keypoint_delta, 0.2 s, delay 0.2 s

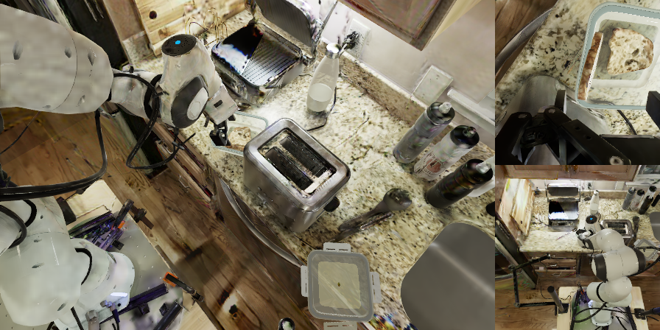R -52 719 502, 23 97 8, 14 -11 98, 79. Camera 872, 0 88 48, 100 0 0

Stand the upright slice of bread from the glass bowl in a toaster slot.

R509513507493500504516497490
